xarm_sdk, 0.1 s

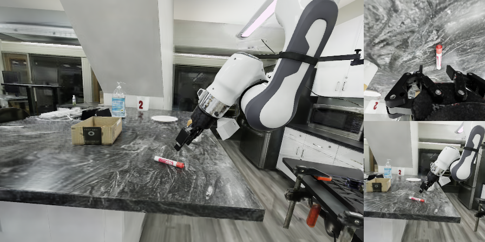R 607 -62 79, 48 -19 -86, 32 95 -2, 61. Camera 503 422 273, 22 -95 -21, -97 -24 8
arm.set_servo_cartesian([606.6, -61.6, 79.1, -178.5, 31.0, 161.8])
arm.set_gripper_position(612)

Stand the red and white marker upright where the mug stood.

arm.set_servo_cartesian([607.2, -48.4, 78.5, -178.9, 28.5, 167.2])
arm.set_gripper_position(616)
